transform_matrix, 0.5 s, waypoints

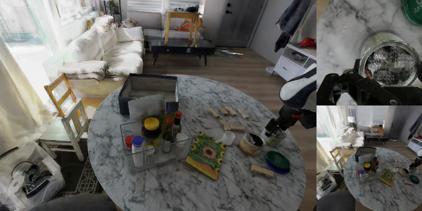R 396 -314 45, -1 1 -100, 34 94 0, 84. Camera 374 431 566, 59 -51 -62, -62 -78 5
matrix: -0.939 0.344 -0.007 0.396 0.344 0.939 0.006 -0.314 0.009 0.003 -1.000 0.045; gripper: 0.084

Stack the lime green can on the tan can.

matrix: -0.939 0.344 -0.006 0.395 0.344 0.939 -0.003 -0.314 0.005 -0.005 -1.000 0.092; gripper: 0.044
